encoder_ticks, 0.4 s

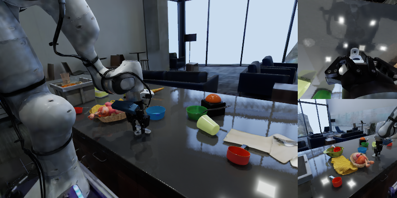R joints 2 -11 -5 -163 0 153 -6, 362 -17 21, 0 0 -100, -6 100 0, 50. Camera -110 -521 436, 70 62 -34, 64 -76 -7
2072,1926,1991,193,2043,3788,1984,50

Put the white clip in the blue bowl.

2073,1929,1991,197,2044,3785,1984,1
